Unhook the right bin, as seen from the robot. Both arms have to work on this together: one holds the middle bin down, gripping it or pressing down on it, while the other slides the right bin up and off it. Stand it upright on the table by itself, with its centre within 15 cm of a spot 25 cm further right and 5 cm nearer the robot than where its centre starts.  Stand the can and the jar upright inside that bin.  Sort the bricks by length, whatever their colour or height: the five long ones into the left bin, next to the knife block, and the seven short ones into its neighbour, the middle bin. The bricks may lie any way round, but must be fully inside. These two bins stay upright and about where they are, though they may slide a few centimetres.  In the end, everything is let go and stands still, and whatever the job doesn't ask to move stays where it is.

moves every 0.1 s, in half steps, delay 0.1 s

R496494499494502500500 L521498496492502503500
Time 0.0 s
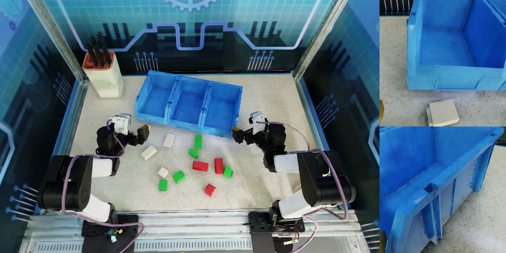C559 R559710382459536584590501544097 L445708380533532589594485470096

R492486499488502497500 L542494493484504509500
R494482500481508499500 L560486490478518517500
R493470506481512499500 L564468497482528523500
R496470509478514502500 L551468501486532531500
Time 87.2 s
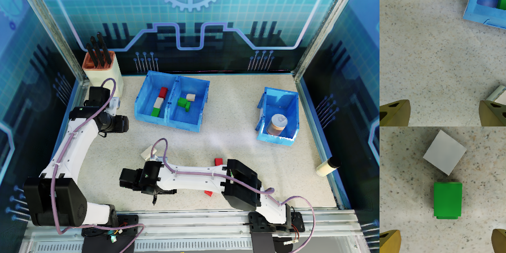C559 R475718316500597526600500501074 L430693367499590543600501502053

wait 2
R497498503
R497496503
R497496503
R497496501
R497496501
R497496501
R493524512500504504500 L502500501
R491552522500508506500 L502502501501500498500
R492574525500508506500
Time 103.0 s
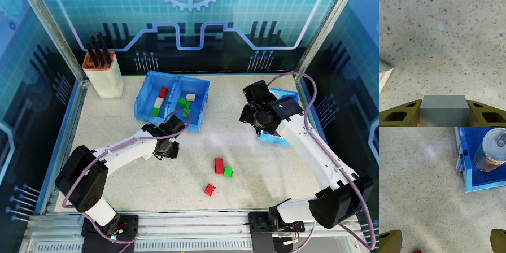C559 R566676363516586548592504461072 L481716353505596528598501478031

R566494464494502498500 L507486535502500501490
R565496468494500498500 L509488538
R565496468494500500500 L509488538502500501490
R564494469 L507488542
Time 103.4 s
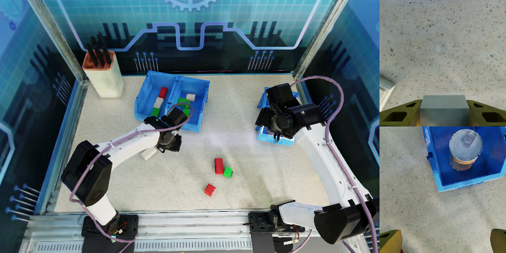C559 R579674357519587546590504457072 L484713359506595530598501478031

R562494469496498500500 L505490541502500501490
R561498471497498501500 L507492542
R560500472 L507492542501498503490
R560500474498496499500 L507492542501498503490
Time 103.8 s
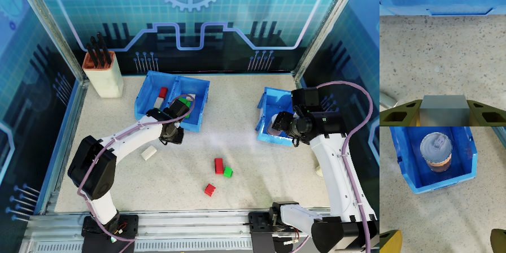C559 R591673351521587545588504453072 L486710366507595532597501478031

R558498478500496500500 L507494542503498503490
R561496483503494499500 L505494543
R563494488504494500500 L504494545503498503490
R565494494507494499500 L500494548
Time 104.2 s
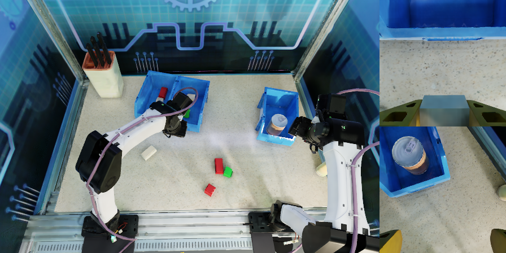C559 R604672345524587544586503448072 L489708372507594533597501478031

R565494498510492497500 L500496548505498504490
R568500501510492496500 L500498548504498506490
R571502505511492494500 L501498546504498506490
R576508509511492494500 L502498548504498506490
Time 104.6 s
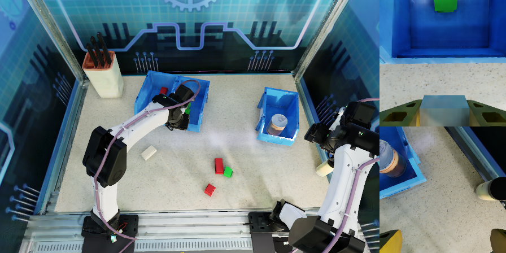C559 R616674339525588541583502445072 L491706379508593535597500477031

R579514512510492496500 L502496548505498504490
R581520513511492494500 L504492549506498502490
R583526514509492493500 L507490548506498502490
R580528510511492489500 L507494548
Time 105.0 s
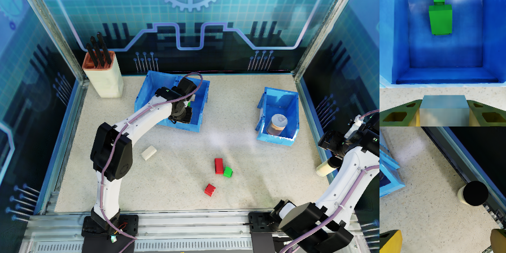C559 R627678335527587541582502442072 L494703386509592538597500477031

R579524508512492485500 L507498548505498504490
R569532510512492485500 L503506546
R559536515512492485500 L499510545
R544526524511492487500 L494514536
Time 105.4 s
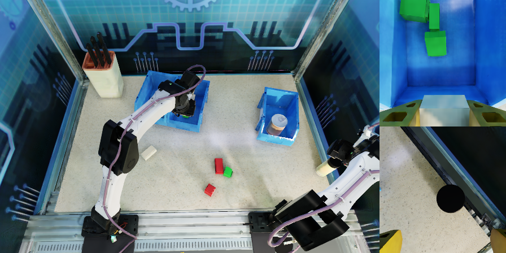C559 R636685331530586541581500441072 L498701393510591540597500476031

R533522526510492491500 L491512529500498504490
R528516526509494493500 L491510522
R523522522509496495500 L495506524503498503490
R520522521507496499500 L497506525
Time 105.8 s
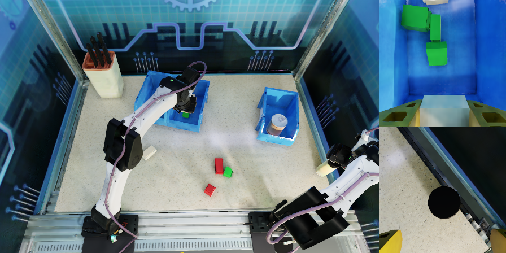C559 R637690331530586541582499443072 L498700396510591540597500476031

R518518520507496499500 L494510521504496501490
R518512520508496497500 L494512521
R518514520508496497500 L494512521
R516516519507498499500 L495510524
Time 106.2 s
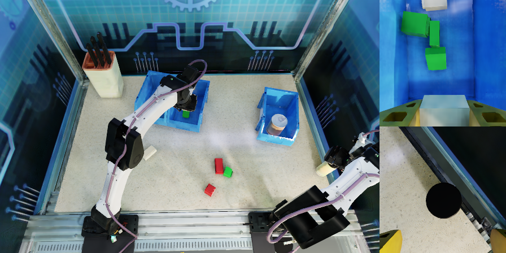C559 R637693330529587541582499443072 L498700397510591541597500476031

R518512520507498499500 L497510525
R518506520508498497500 L493512519
R520502521508498497500 L491514516
R517500522508498497500 L489516511
